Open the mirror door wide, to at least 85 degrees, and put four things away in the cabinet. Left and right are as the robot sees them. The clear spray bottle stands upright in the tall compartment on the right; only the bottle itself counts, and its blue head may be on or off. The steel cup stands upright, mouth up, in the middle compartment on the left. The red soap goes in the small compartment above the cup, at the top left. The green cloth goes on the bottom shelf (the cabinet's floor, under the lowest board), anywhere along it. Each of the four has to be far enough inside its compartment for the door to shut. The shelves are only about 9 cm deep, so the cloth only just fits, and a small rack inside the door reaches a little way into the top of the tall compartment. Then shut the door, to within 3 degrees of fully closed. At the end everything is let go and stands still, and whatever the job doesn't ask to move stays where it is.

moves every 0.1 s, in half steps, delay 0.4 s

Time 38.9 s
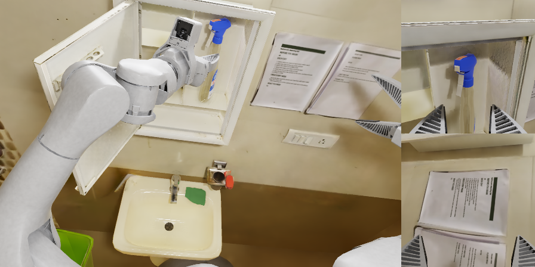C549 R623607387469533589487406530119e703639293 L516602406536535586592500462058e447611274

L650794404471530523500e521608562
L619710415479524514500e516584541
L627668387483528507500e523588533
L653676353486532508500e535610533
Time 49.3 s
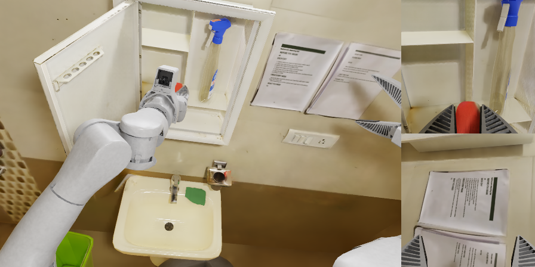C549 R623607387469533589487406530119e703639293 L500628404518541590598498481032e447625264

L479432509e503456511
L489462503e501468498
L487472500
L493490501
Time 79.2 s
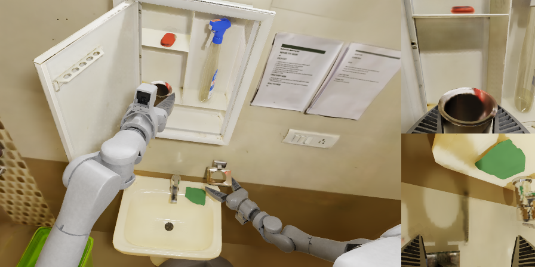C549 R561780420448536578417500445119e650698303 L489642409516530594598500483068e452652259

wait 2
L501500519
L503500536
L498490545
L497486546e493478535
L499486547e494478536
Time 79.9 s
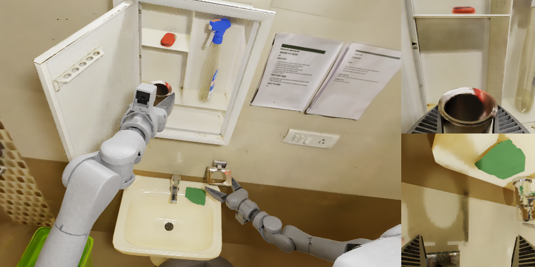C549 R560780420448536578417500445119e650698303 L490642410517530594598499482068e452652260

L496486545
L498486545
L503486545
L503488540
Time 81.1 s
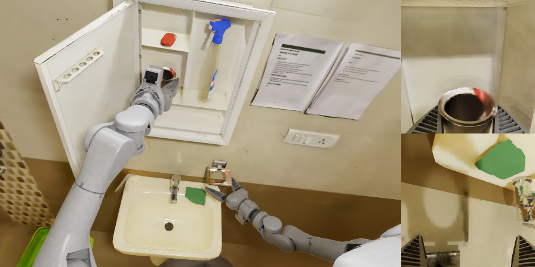C549 R560780420448536578417500445119e650698303 L491645431516530594599500483068e452648277

L500500500500500500518
L500500500500500500511
hold
hold
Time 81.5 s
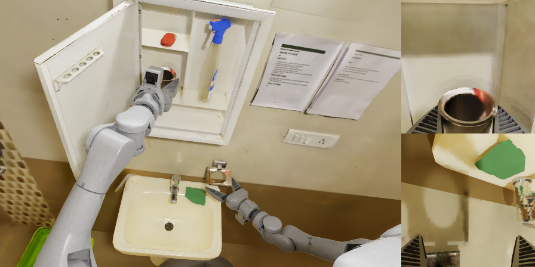C549 R560780420448536578417500445119e650698303 L491646432517530594599499483071e452648277

hold
hold
L498490483
L496478466
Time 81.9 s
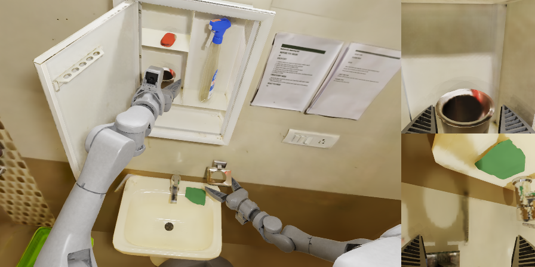C549 R560780420448536578417500445119e650698303 L492645432517529594599499483084e452648277

L497472443
L493468430
L494472428
L494474431
L496482445e493470451
L497490460e493470458
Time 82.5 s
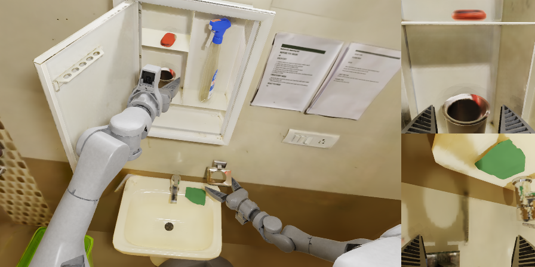C549 R560780420448536578417500445119e650698303 L490638424517528595599499483084e451647272

L498496478
L501504494
L504502497
L504500497
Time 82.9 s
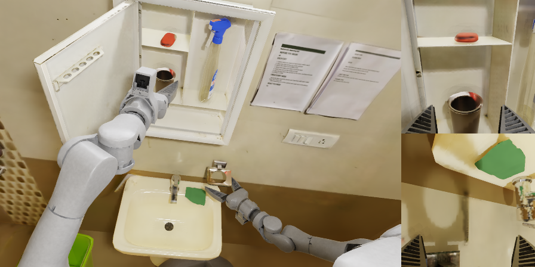C549 R560780420448536578417500445119e650698303 L488632411517529594599499483084e449643262

hold
hold
hold
hold
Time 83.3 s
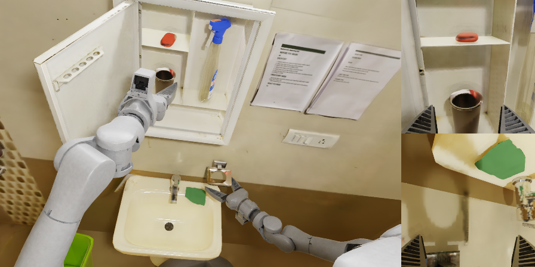C549 R560780420448536578417500445119e650698303 L488632410516530594599499483084e449642260

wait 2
L503500499e500502500
L510504494501504494500e503514495
L519510485500508484500e508530486
L522522476499508477500e513546480
L521526466497510471500e519558469
L518532455499510465500e527566458
L503534445499508461500e536572442
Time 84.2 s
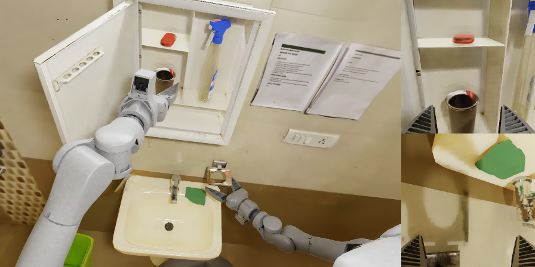C549 R560780420448536578417500445119e650698303 L490631408519528594598497481084e450644258

L491540433498506458500e546572427
L470542422499502456500e556568414
L449550410496496457500e566560399
L432554399495492459500e575544388
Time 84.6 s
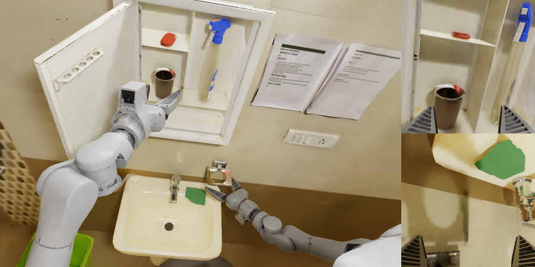C549 R560780420448536578417500445119e650698303 L492632400530522593594477475084e454654251

L422556387498488462500e584528379
L417558377496484466500e591510374
L413556371493480471500e593492380
L420550367492478477500e593474387
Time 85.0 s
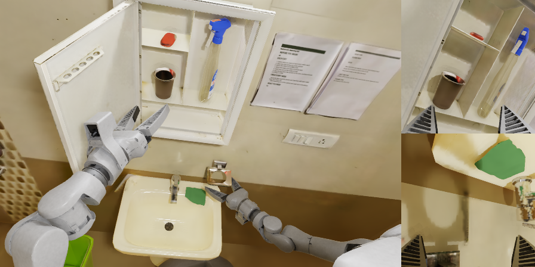C549 R560780420448536578417500445119e650698303 L484636383534510593584452474084e466666233

L429544370492480482500e589460398
L442536380491482488500e582452412
L452528392490482493500e573450428
L465520410492486493500e562454445
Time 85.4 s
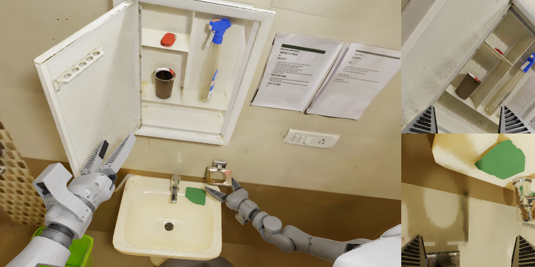C549 R560780420448536578417500445119e650698303 L465643358524504597575435484084e483667209

L479514434494490494500e544462460
L488510459495494497500e526476478
L495506484e511490492
L500504496
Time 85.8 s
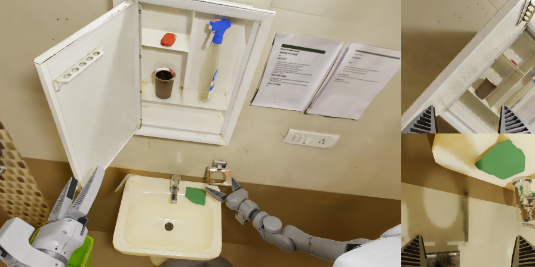C549 R560780420448536578417500445119e650698303 L453646335511507599572430497084e498659193

L501506498
L501506498
L501504498
L501506498
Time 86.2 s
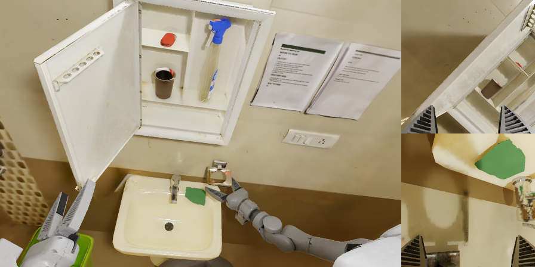C549 R560780420448536578417500445119e650698303 L451647328507509599571430501084e503654189

L501504498
hold
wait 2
R493520501495502497500e489502508
R471570498481504489500e463506526
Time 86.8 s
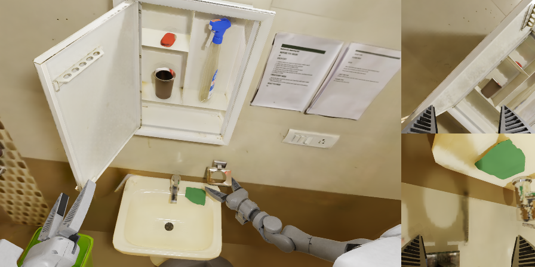C549 R560780420448536578417500445119e649698304 L451648328508509599571429501084e503654188

R446612495468504480500e435508549
R430612494463500475500e418504562
R432584490468496476500e423498563
R452542497481496485500e446494546
R475506509494498494500e473496524
R491494516
